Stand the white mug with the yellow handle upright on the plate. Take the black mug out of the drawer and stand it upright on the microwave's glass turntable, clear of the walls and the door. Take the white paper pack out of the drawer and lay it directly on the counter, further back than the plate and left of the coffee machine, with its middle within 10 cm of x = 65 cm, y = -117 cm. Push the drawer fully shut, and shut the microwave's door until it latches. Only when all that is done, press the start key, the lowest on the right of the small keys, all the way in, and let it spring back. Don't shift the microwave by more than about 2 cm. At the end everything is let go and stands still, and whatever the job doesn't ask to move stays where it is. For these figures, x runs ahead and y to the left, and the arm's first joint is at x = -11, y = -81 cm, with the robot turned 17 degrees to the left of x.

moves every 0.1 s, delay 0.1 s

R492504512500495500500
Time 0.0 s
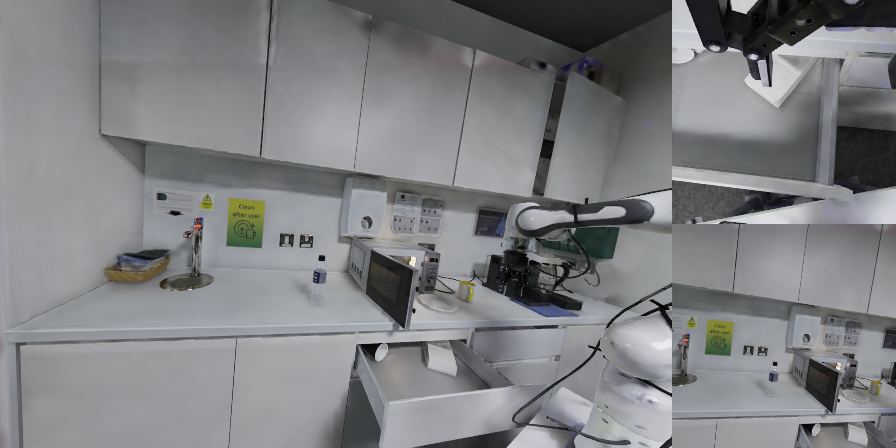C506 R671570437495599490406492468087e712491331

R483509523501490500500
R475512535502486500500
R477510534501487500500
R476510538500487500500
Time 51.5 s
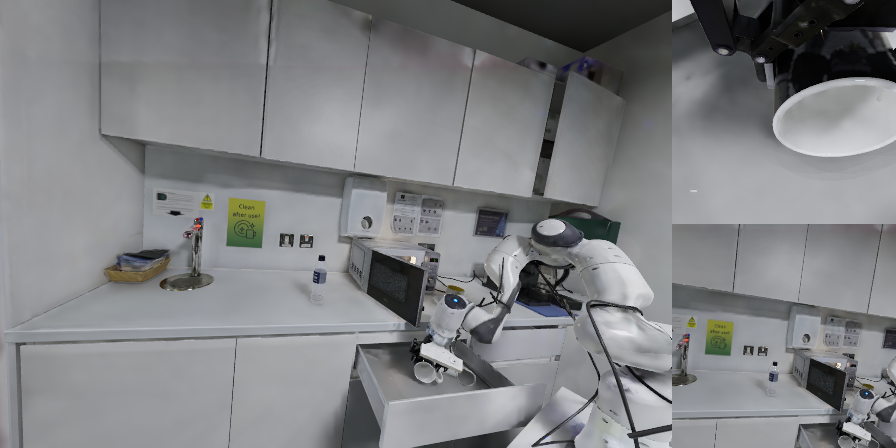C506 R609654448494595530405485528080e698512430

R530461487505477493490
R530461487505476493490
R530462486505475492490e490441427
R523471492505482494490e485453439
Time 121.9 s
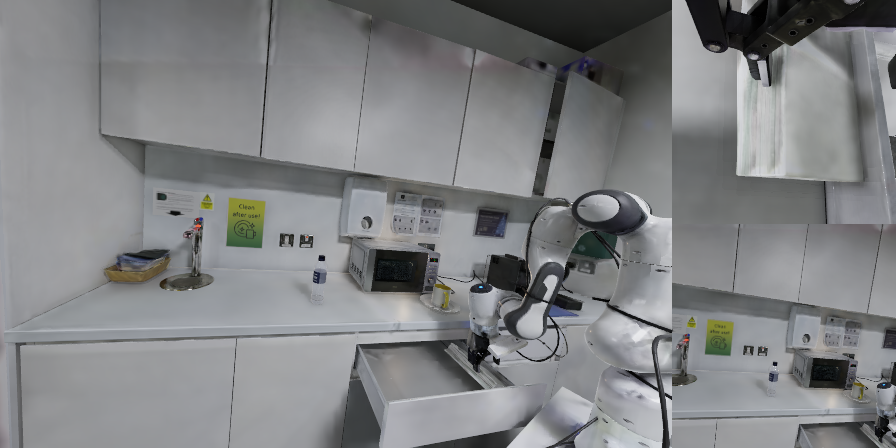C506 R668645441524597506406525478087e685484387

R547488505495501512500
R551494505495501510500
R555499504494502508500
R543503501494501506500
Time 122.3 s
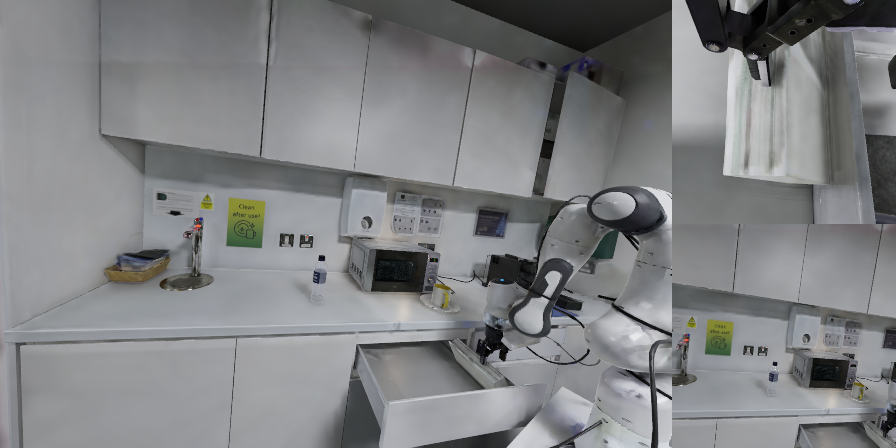C506 R679640443510599504403510478087e689482380

R525507497495501503500
R505494499497500502500
R494480503
R482479509499499503500
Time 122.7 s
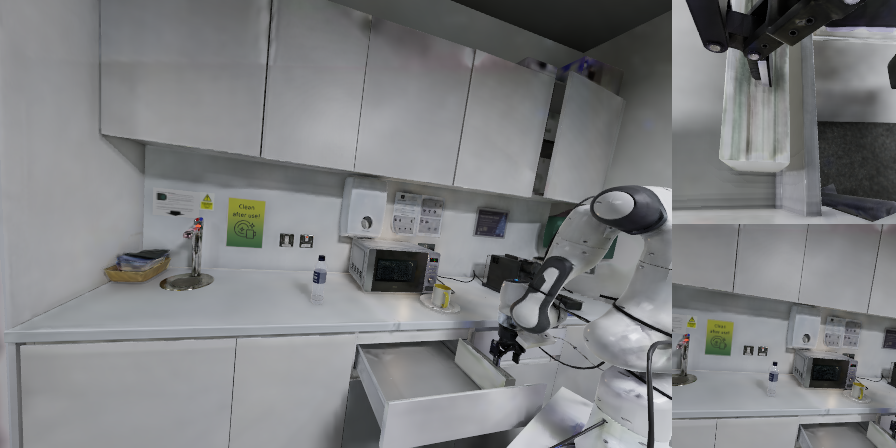C506 R685641441508600500402508479087e691482378

R473480516500499504500
R468485518500499504500
R473491517500499503500
R475494518499499503500
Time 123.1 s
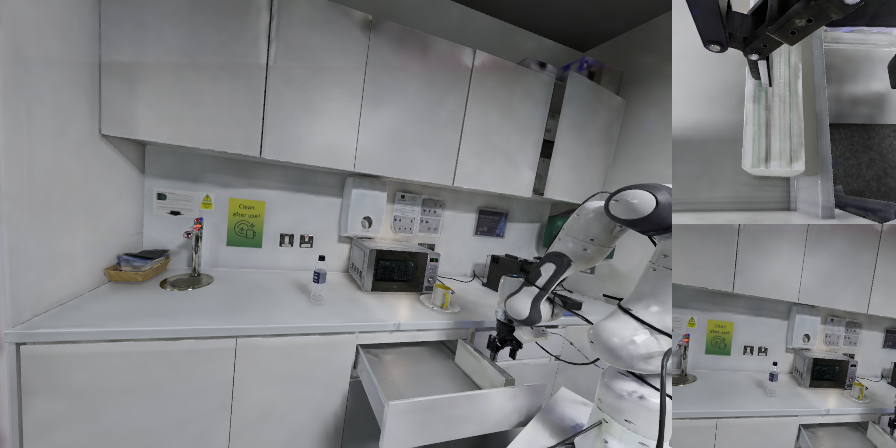C506 R680637442505600501402505479087e691481373

R477495518499499503500
R477496518498499503500
R478497517498500503500
R478498517498500503500
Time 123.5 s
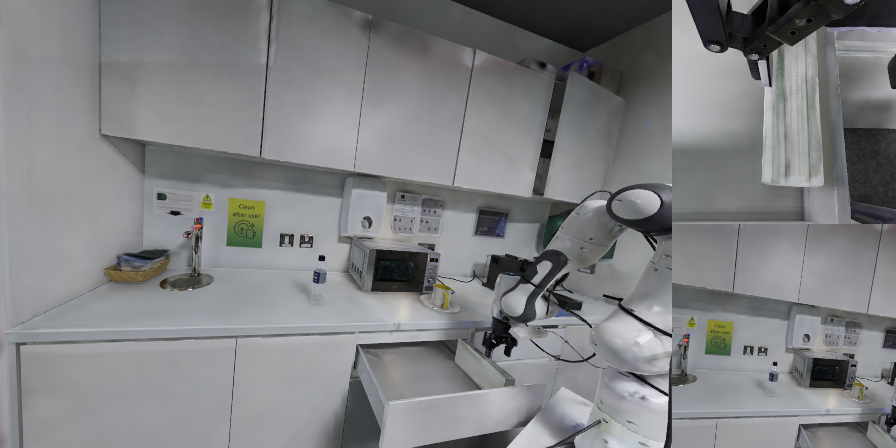C506 R676636444503600501402503478087e691481373

R479499516498500503500
R479500516498499503500
R479501516498499503500
R481501515498500502500
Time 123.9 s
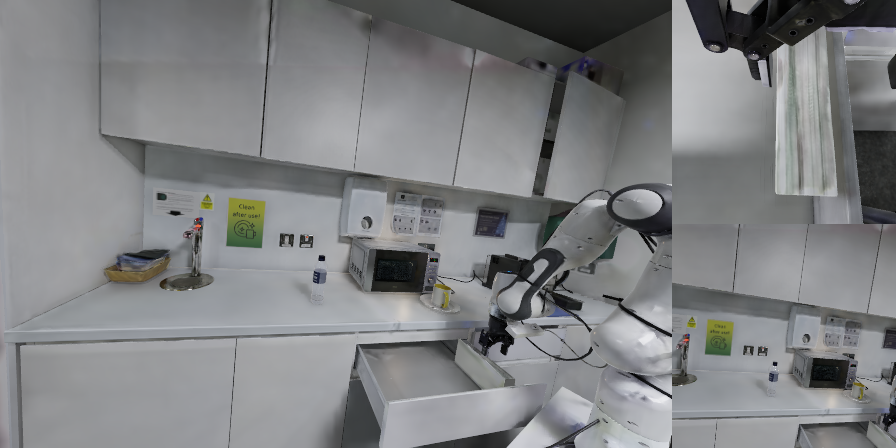C506 R674635445502600501402502478087e691481373

R484501514
R486501513
R486501512
R486501512
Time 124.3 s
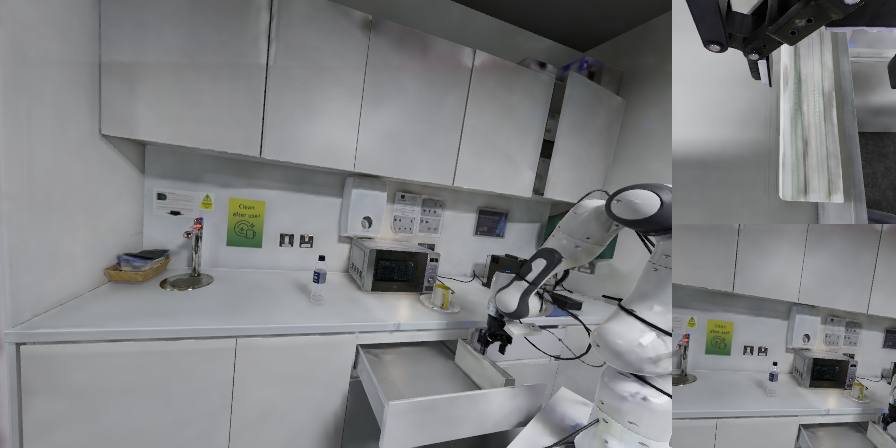C506 R673635445501600501402502478087e690481374

R486501512
R488501512
R491501509
R495501505
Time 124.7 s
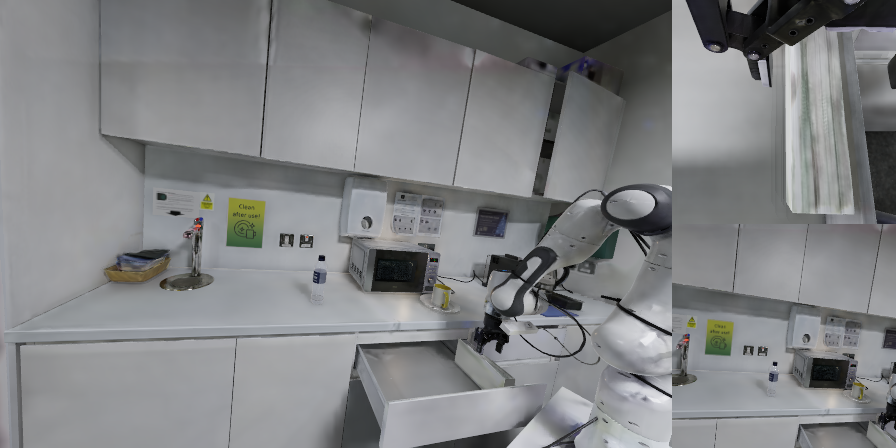C506 R670635448500600500402500479087e689481376

R498501502
hold
hold
R501498499
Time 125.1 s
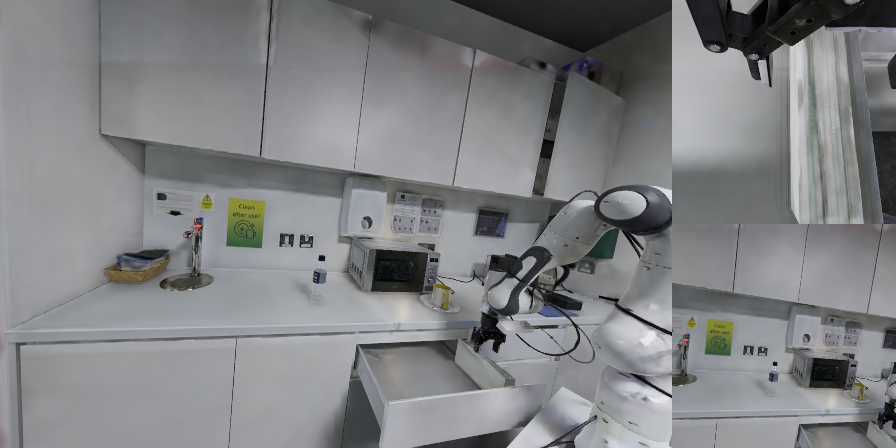C506 R669636449500600499402500479087e689482378

R502498499
R502498499
R502498499
R502498499
R502498499
R502498499
R501498499
R501498499
R501499498
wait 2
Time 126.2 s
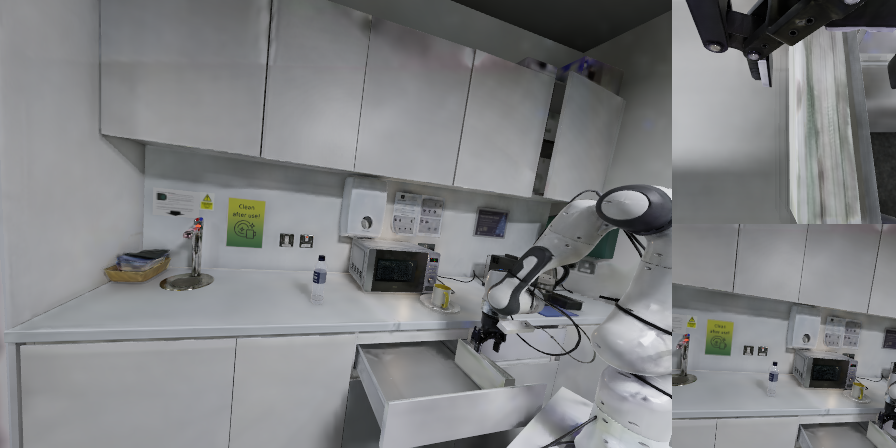C506 R669635449500600499402500479087e689482378

hold
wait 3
R499509502
R499518504
R498524505
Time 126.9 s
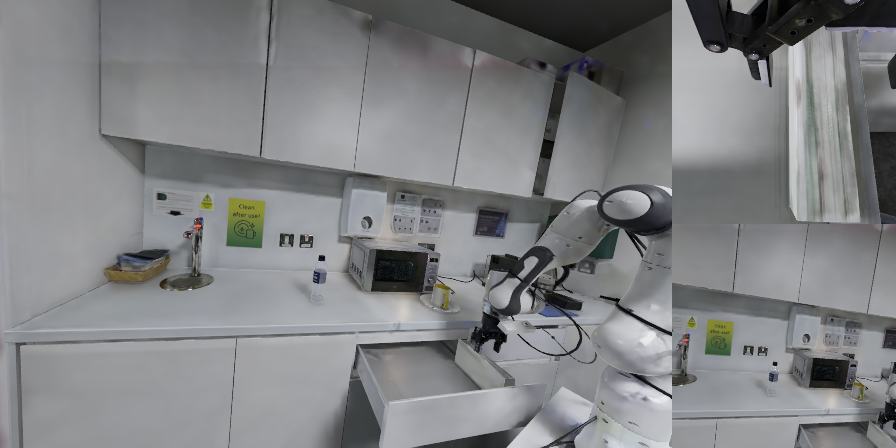C506 R670636448500600499402500479087e689482379

R498529506
R498529506
R498524507
R497520508
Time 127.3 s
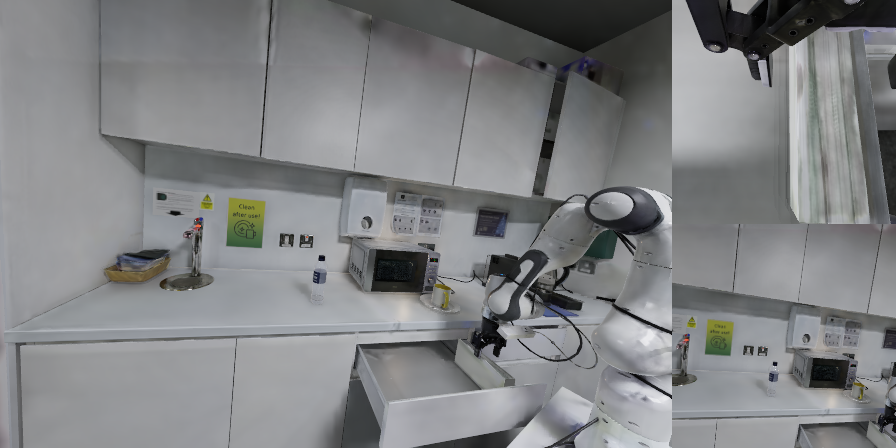C506 R670642448500600499402500479087e687483384

R497518510
R497517510
R497518510
R497518510
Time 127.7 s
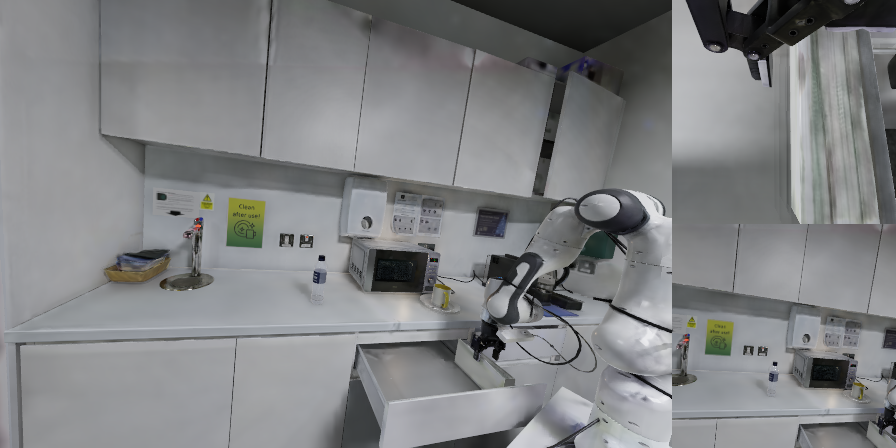C506 R669644448500600499402500479087e687484388

R497518510
R497515509
R498512509
R498510508
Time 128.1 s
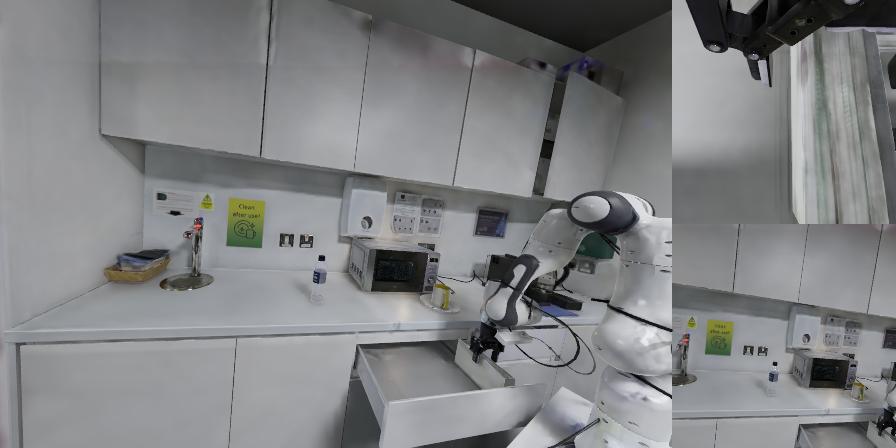C506 R669646448500600499402500479087e686485391

R498508508
R498508508
R498508507
R499508506
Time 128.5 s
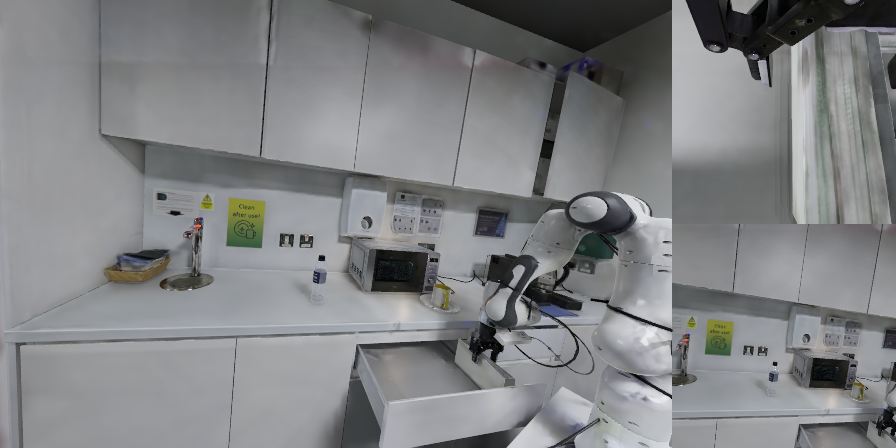C506 R669647449500600499403500478087e685486393

R500506504
R501504503
R501501502
hold
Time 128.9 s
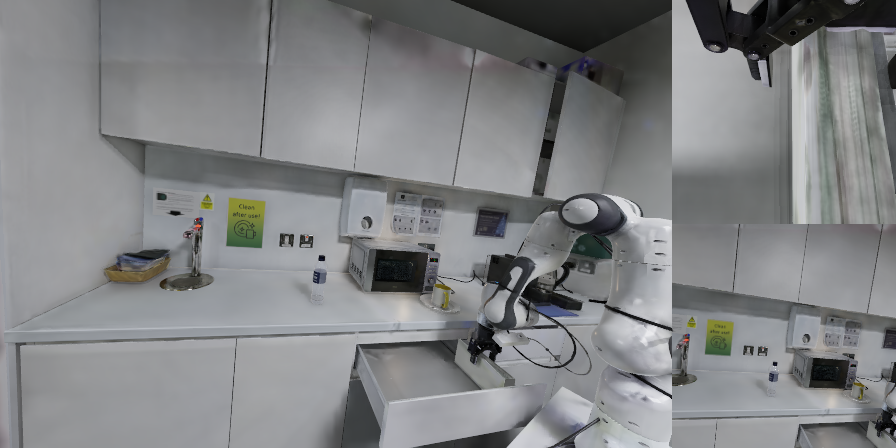C506 R669649451500600499402500478087e685487396

R500498499
R500498499
R500498498
R500498498
R500498498
R500498498
R500498498
R500498498
R500498498500499500460
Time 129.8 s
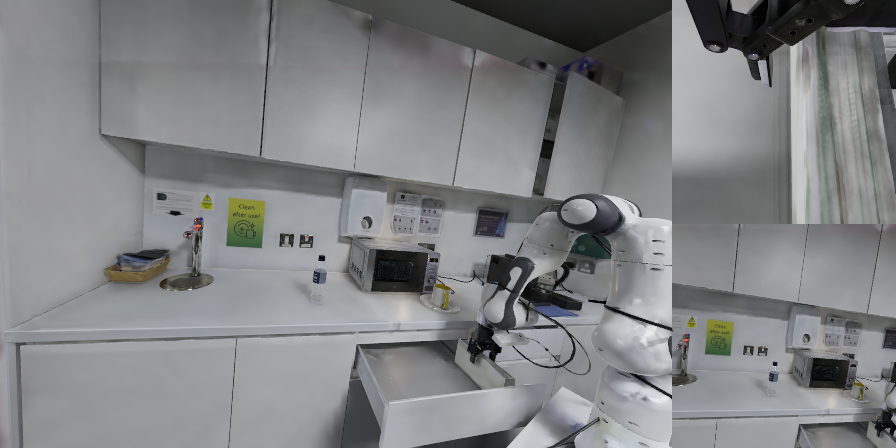C506 R669649451500600499402500479086e685487396

R500498498500499500460
R500498498500499500460
R500498498500499500460
R500498499500499500460
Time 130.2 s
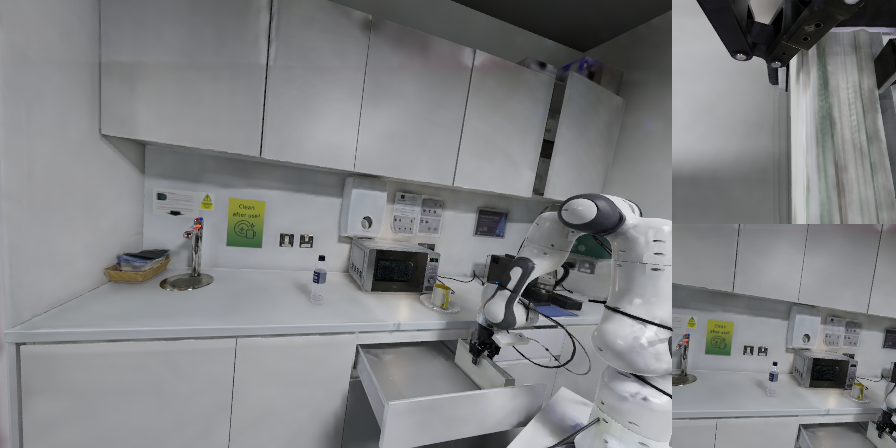C506 R669649451500600499402500479055e685487396

R499499499500500500460
R500500500499500500460
R500500500499500500460
R500500500499500500460
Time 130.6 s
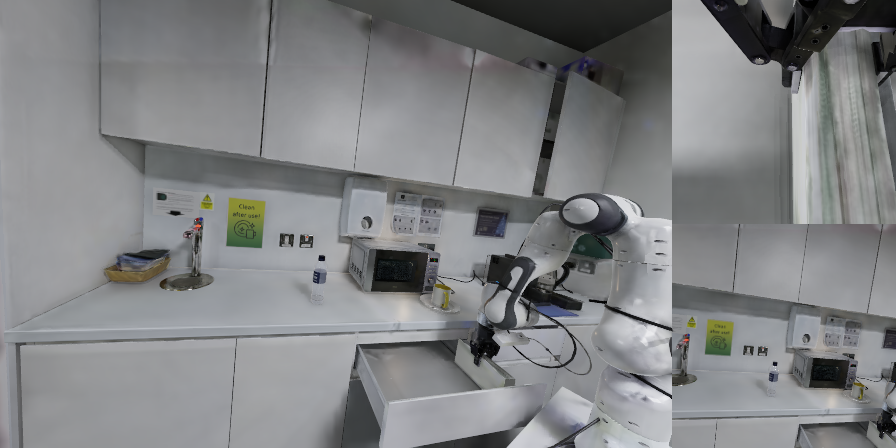C506 R669648450500600500402500478046e685487395

R500500500499500500460
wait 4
R500490496
R500480491
R499462490
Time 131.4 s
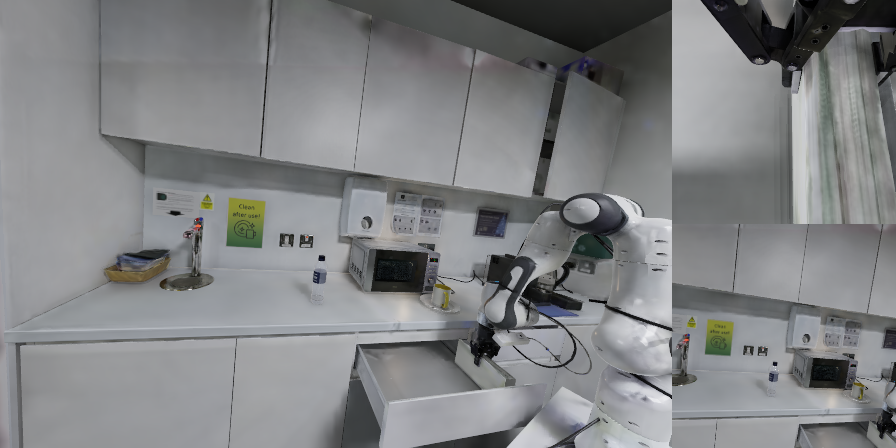C506 R669648449501600498402500478046e686486392

R499446491
R499431494
R499422495503500501490
R498418496504500501490
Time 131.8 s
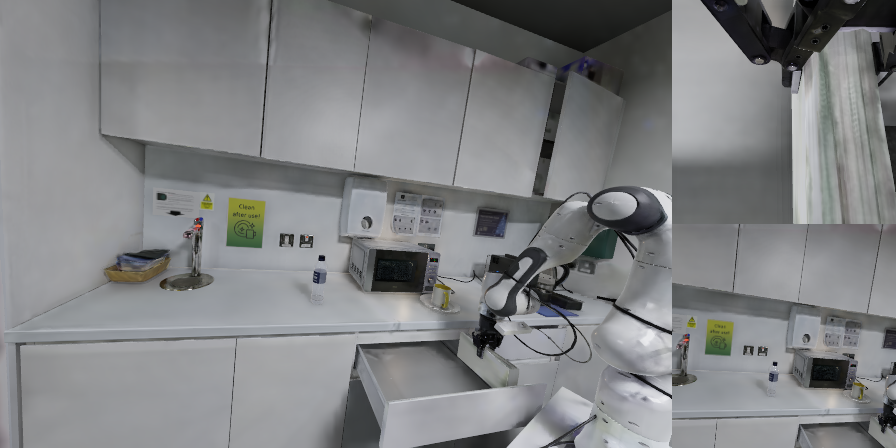C506 R669633448502600496402501478046e689482375

R497418495504500502490
R496419496503500502490
R495420497503500502490
R494421500502501503490
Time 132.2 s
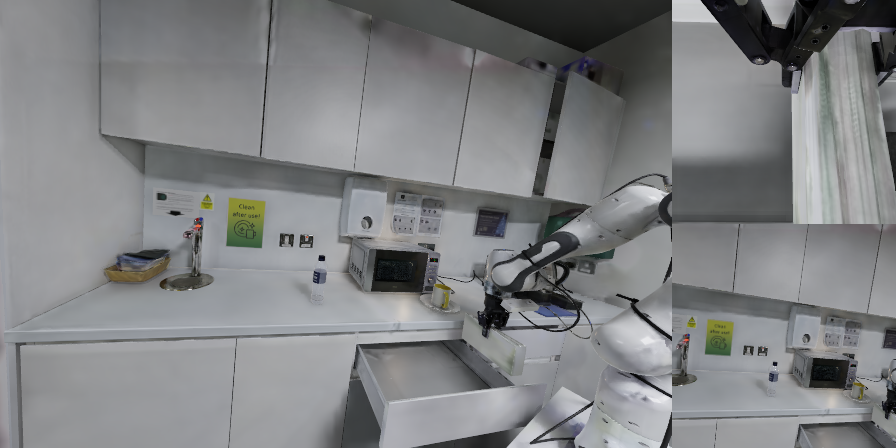C506 R669610446502600497403502478046e696482351

R494421502502501502490
R494422504
R495422505
R495423506
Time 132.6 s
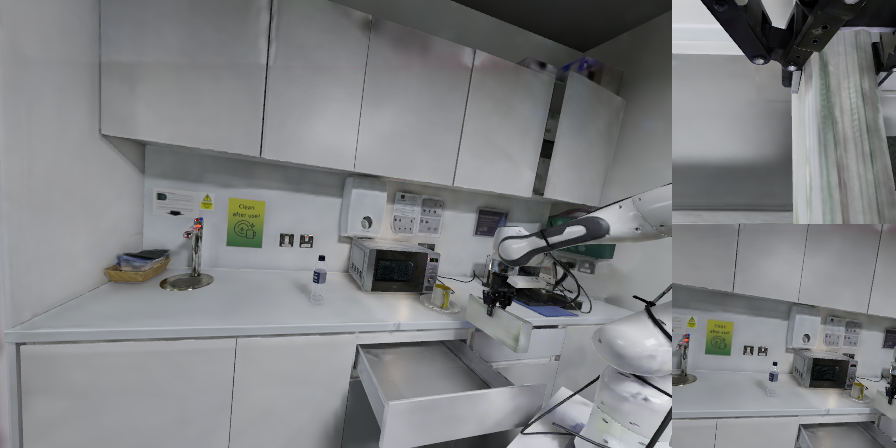C506 R668587445501600498403500477046e701486336

R497423508
R498445509
R499468510
R499487510
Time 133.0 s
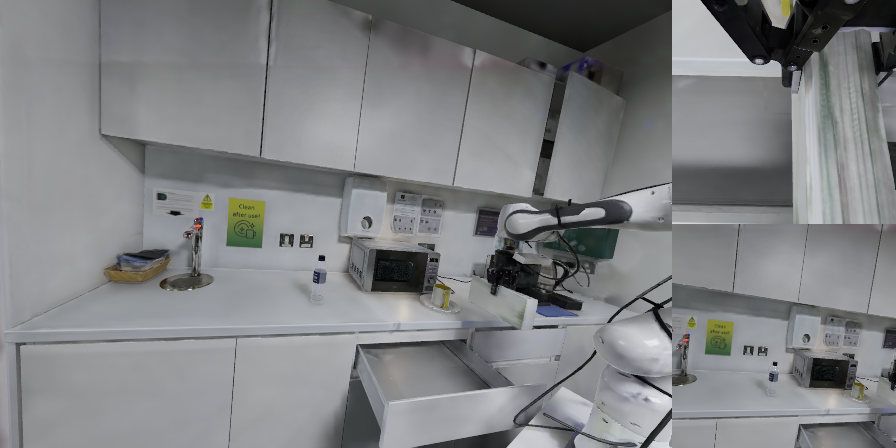C506 R667568445499600499403499477046e703489331

R500497510
R499499510
R499498511
R498498510
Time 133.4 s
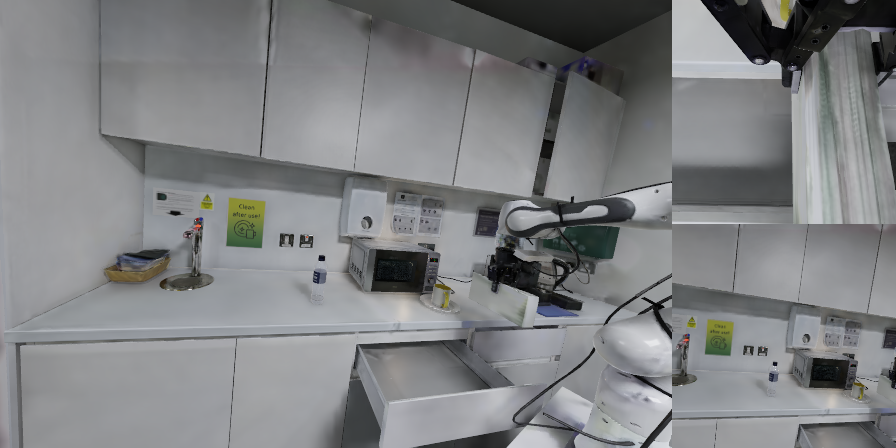C506 R668568445500600499402500478046e704489332

R498498509
R498499507
R499500505
R499500503
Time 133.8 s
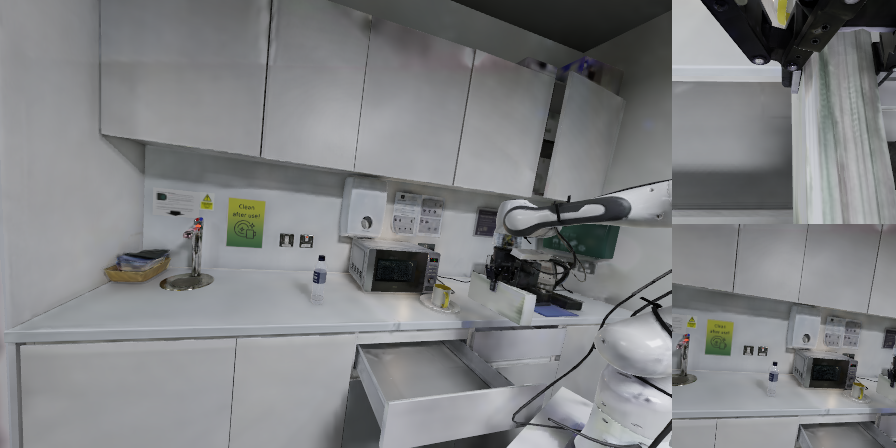C506 R667568447501600498402500479046e704488333

hold
hold
hold
hold
hold
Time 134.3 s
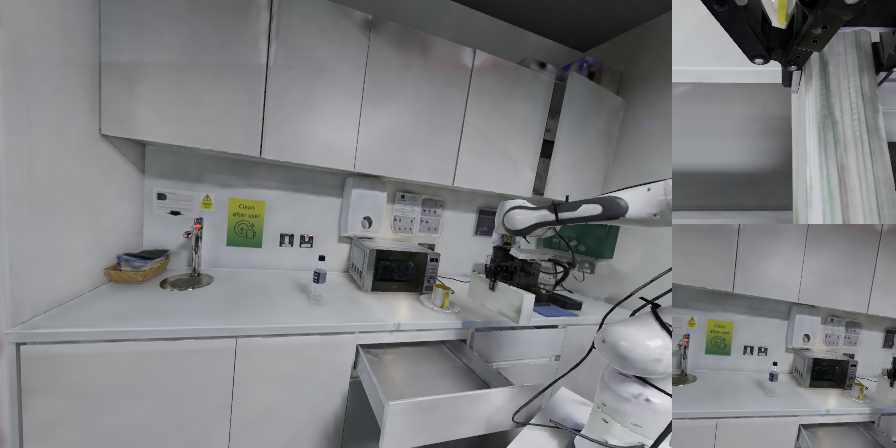C506 R667568447501600498402500479046e704488334

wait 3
R502501500e501501498
R505500504502500499490e499500499
R511499511503501496490e497499502
R518498520505501493490e494497506
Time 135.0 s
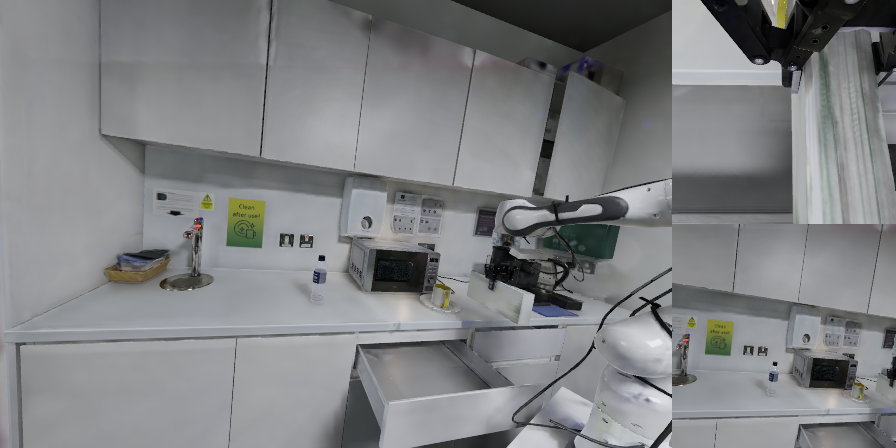C506 R668567449502600500402502478046e704488334

R525497528506502490490e490494512
R531495538507503487490e485492518
R535492547508504485490e482489525
R538489555509503483490e479487531
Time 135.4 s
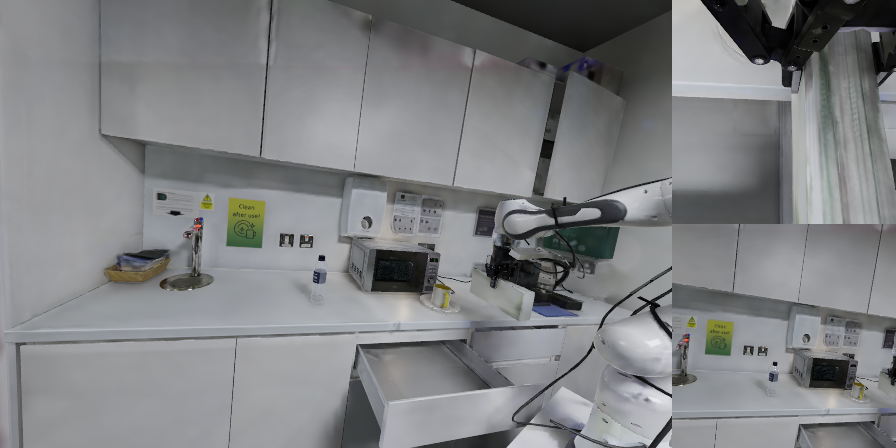C506 R678565459515598511403517481046e702486337

R541487561510503481490e476486536
R542484567511502479490e475486541
R543482571512501477490e476487545
R543480575512500477490e477488550
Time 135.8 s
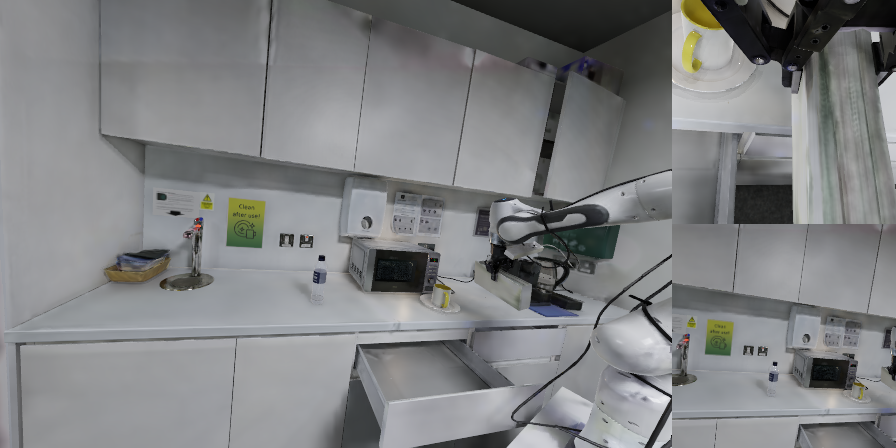C506 R689560475533592522408537486046e698484344

R542479579512498477490e479490553
R541479582512497477490e481492557
R538480584512495477490e483494559
R535482585512493477490e487496562
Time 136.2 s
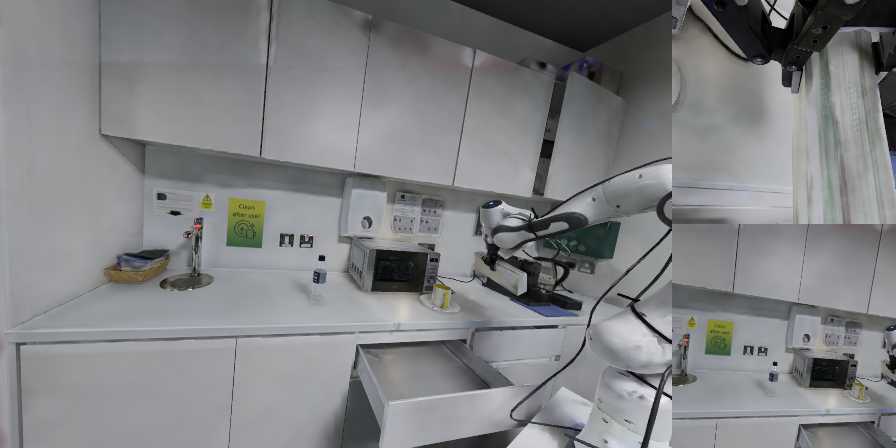C506 R702553497553576537420560490046e693481357

R531486586511491478490e491499563
R528490586510489479490e495502565
R526495585509487481490e499505565
R523501584507486482490e503508565
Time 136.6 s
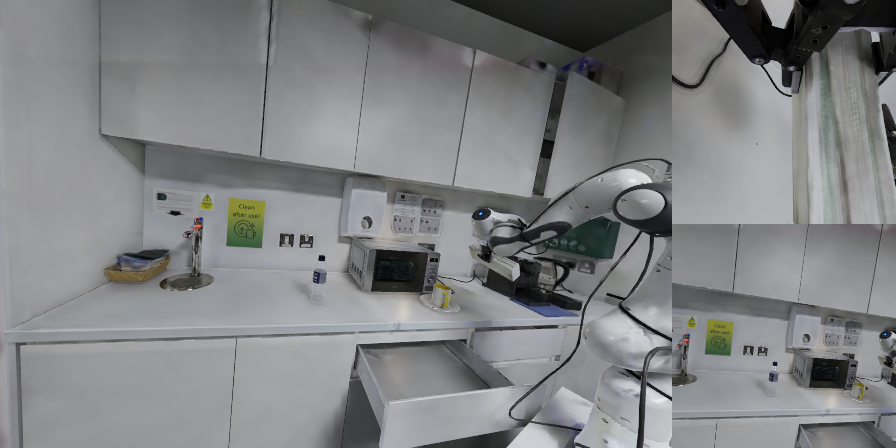C506 R711548520563557553438578491046e691481372

R521507581506485483490e507511565
R520513577504484485490e510514564
R519520573503483486490e514517561
R520526568502482488490e519519559
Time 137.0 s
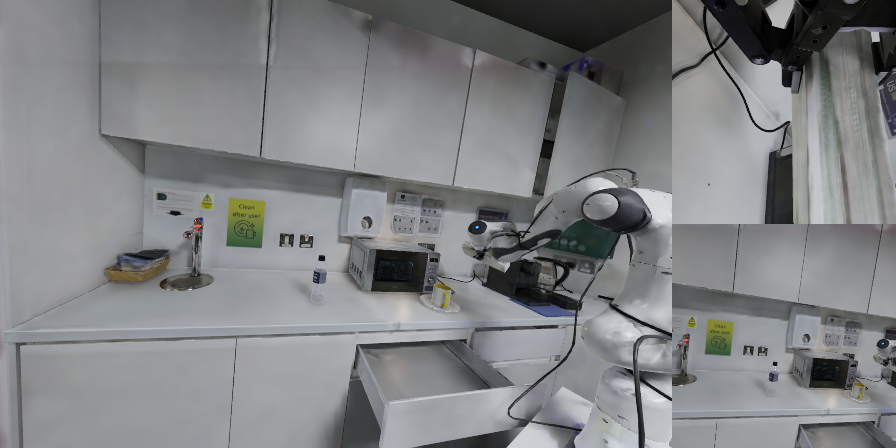C506 R716550543560540569457589486046e694484389

R520532562501482490490e523522556
R520537556499482492490e526524553
R520540550498483493490e528525549
R520542544497484494490e529527546
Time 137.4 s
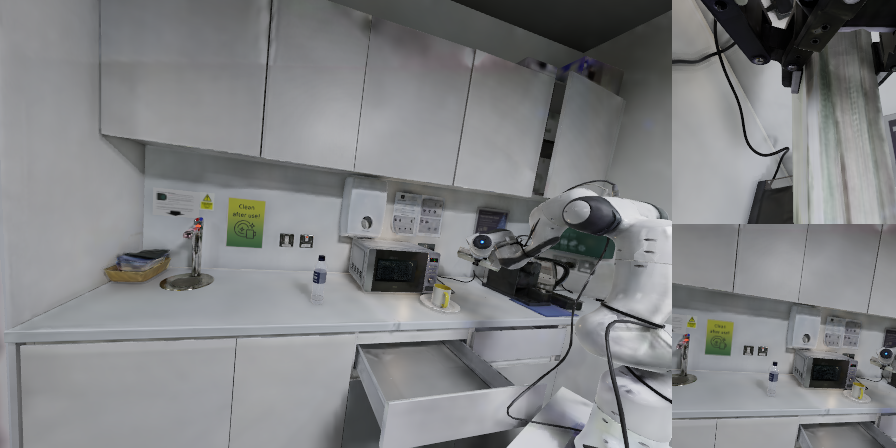C506 R720560555551535578468593479046e699489401

R521544538497485495490e530527542
R522545533496485496490e531528538
R523545527495486497490e531528533
R524543522495488498490e531527529
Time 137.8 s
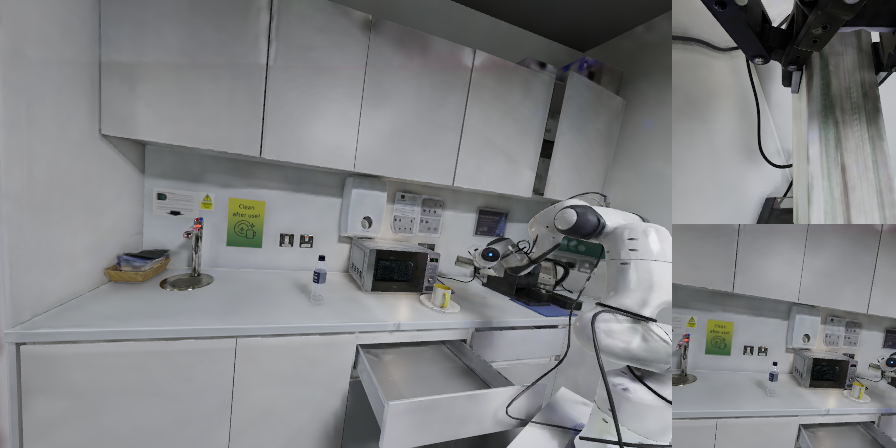C506 R726575563540537584480593469046e707496412

R523540518495489499490e529526525
R522537515496490499490e527525522
R520532512496492500490e525523519
R519528510497493500490e522521515
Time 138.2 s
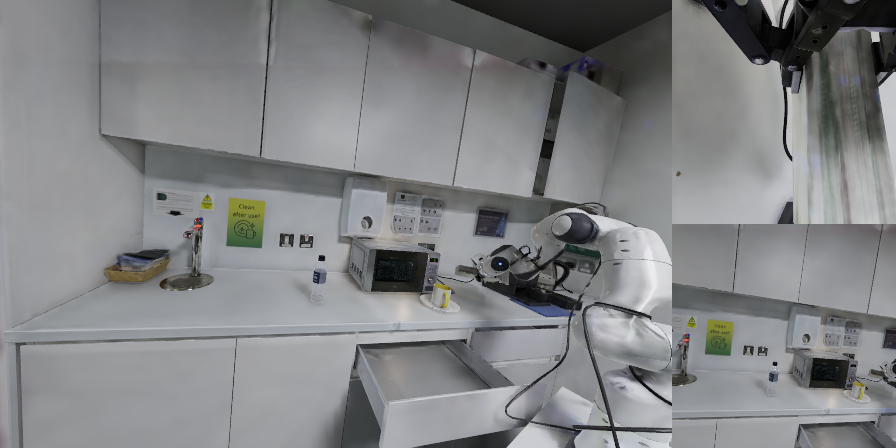C506 R731586565533540586486592463046e713501417

R516523508497495501490e520518512
R514517507498496501490e516515509
R510510506499497501490e513511507
R507504506e509508504
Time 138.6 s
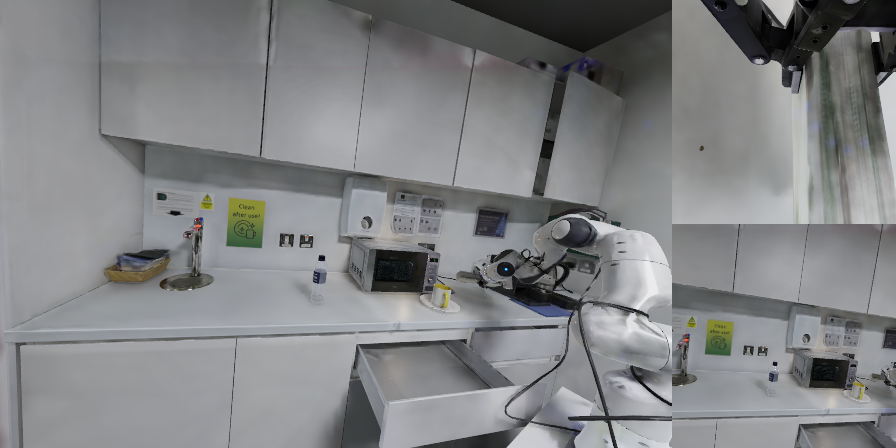C506 R735592566529542586489591459046e716505420

R505500505
R504498505
R504498504
R505499504
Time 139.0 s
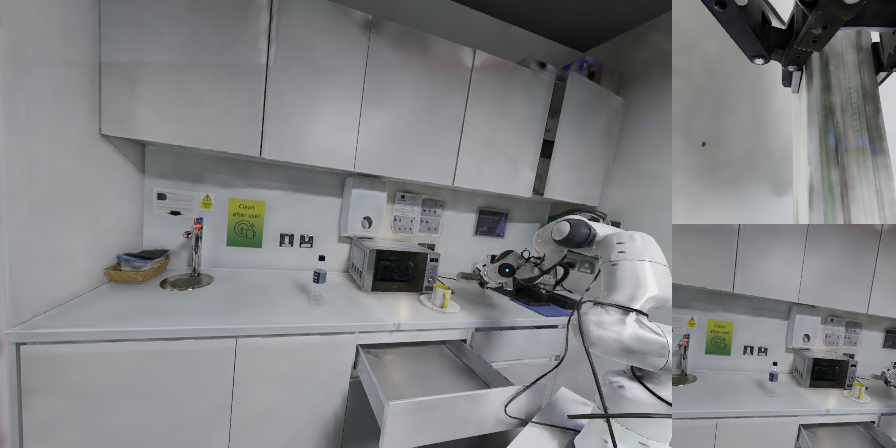C506 R735592566528542586489591459046e717506420

R505500503
R504501502
R502501502
hold
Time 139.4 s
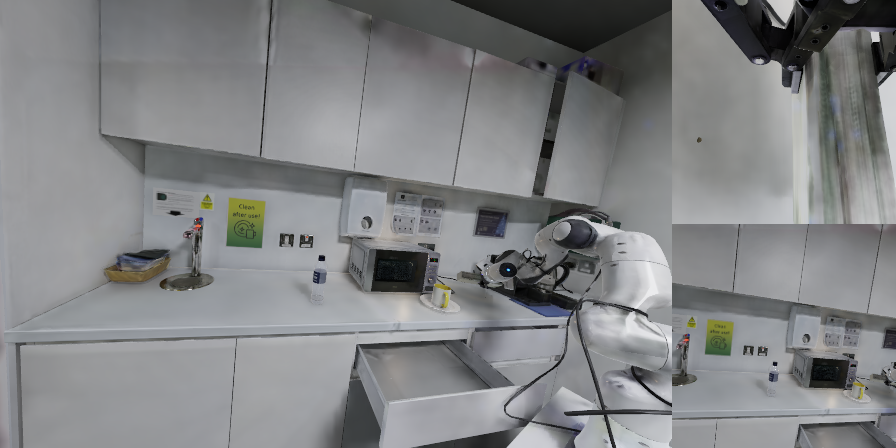C506 R736593567528542586488591459046e718506421

hold
hold
hold
hold
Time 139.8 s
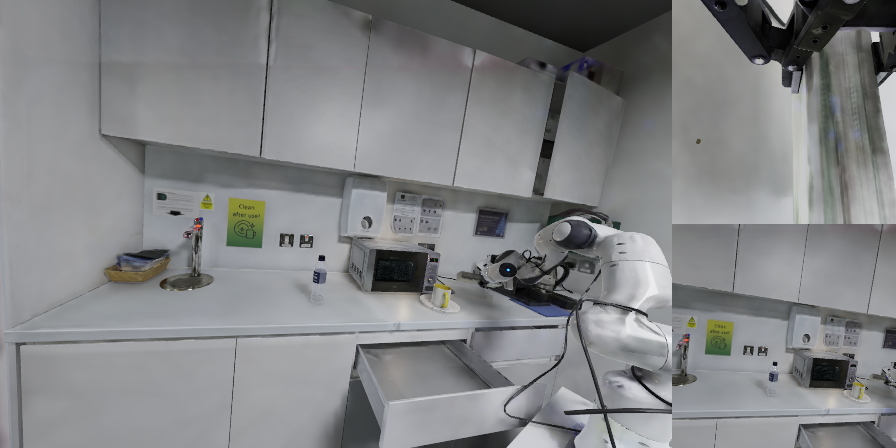C506 R736593567528542586488591459046e719507421

hold
R501508503
R502515507
R503518508
R503520510
R502518510
R502514510
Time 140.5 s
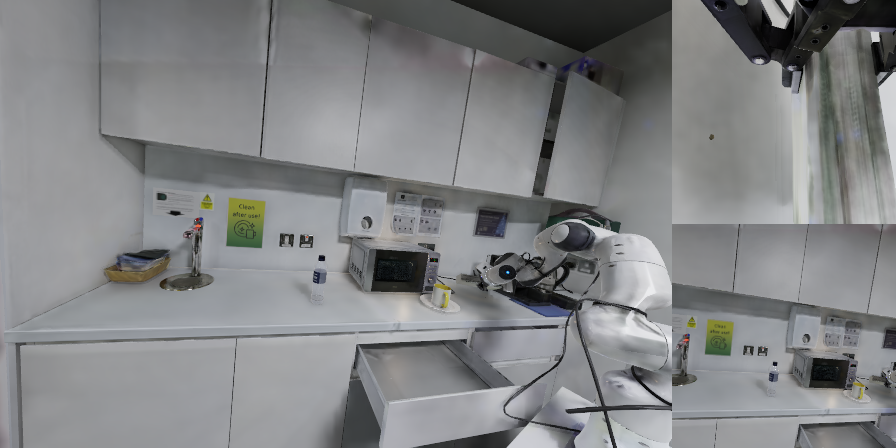C506 R737598568527544586488590458046e720510423

R501511510
R501507509
R501507508e507509504
R501507506e507508503
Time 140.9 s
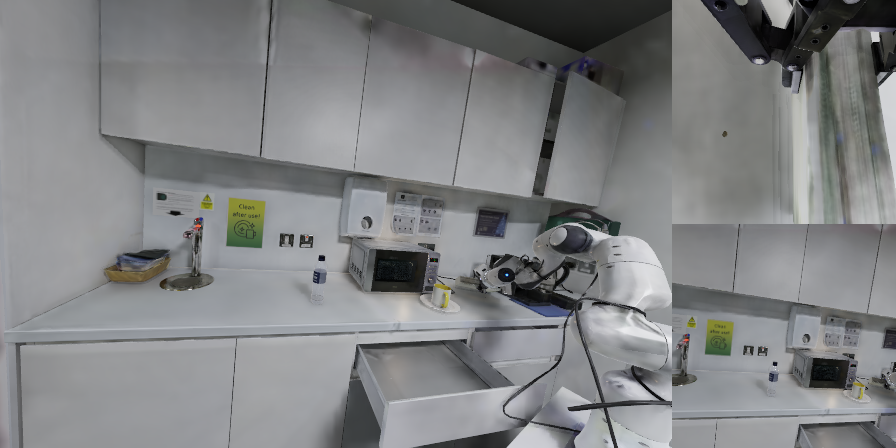C506 R736602570526544586487590458046e721513425

R502508505
R504507503
R504504503
R503501503502501498490
